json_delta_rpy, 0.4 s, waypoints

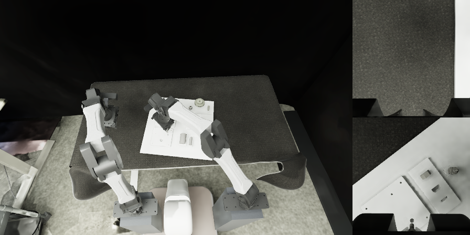R 369 95 65, 22 21 -95, 68 -73 -1, 9. L 359 365 138, 37 -5 -93, -14 -99 0, 33. Camera -164 48 996, 55 -1 -84, -5 -100 -3

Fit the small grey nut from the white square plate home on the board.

{"right": {"position": {"x": -0.5, "y": -1.4, "z": -6.8}, "rotation": {"roll": -0.2, "pitch": 0.2, "yaw": 0.0}, "grip": 0.00}, "left": {"position": {"x": 0.0, "y": -0.2, "z": -0.1}, "rotation": {"roll": 0.0, "pitch": -0.1, "yaw": -0.1}}}
